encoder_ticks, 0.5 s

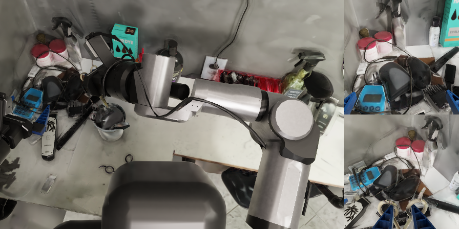R joints -111 -46 73 -99 110 -49 140, 479 136 224, 56 59 -58, 72 -70 -2, 19. L joints 3 31 31 -135 -120 -59 -77, 440 318 126, 93 -25 -27, -26 -96 -2, 101. Camera -6 -2 863, 50 -10 -86, -3 -99 10
787,1525,2881,920,3297,1486,3643,19,2078,2402,2402,517,685,1377,1169,101

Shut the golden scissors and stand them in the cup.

862,1538,2881,885,3350,1469,3654,0,2078,2402,2402,517,685,1377,1169,101
